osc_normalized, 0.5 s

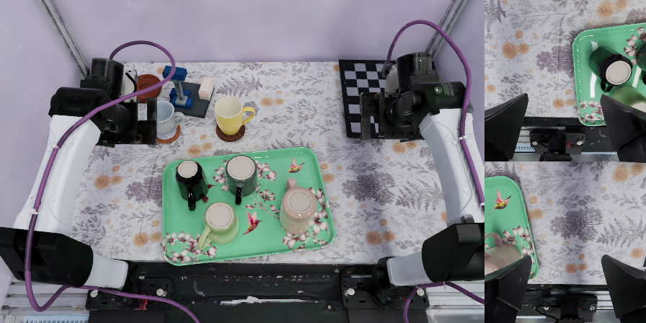R 302 -295 237, 48 1 -88, 1 -100 0, 87. L 294 278 244, 47 1 -88, -1 -100 -1, 88. Camera -182 7 948, 51 2 -86, 0 -100 -3

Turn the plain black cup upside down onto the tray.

[0.000, 0.000, 0.000, 0.000, 0.000, 0.000, -0.99, -0.002, 0.164, 0.034, -0.010, -0.032, 0.025, -1.00]
